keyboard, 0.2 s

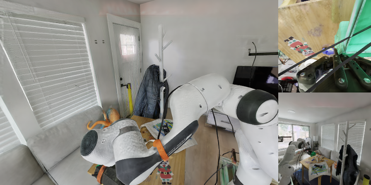R -60 527 390, 29 85 43, -84 0 55, 3. Camera 618, -2 36 93, 100 6 0

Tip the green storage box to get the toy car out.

> a7 f3 w2 i7 l4 x3
